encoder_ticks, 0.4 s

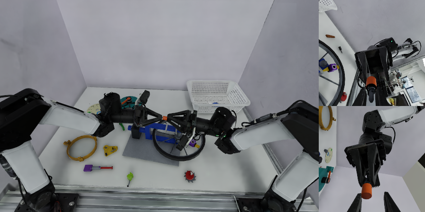R joints 44 95 34 68 -36 -102, 239 -35 241, 18 98 11, -30 -5 95, 31. L joints -42 99 46 53 49 -61, 247 11 235, -2 -100 -1, -50 0 87, 9. Camera -174 11 666, 75 0 -66, 2 -100 2
2544,3129,2439,2826,1642,886,31,1574,3176,2577,2653,2609,1360,9

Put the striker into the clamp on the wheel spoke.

2553,3134,2442,2805,1641,888,31,1570,3179,2580,2654,2612,1362,0
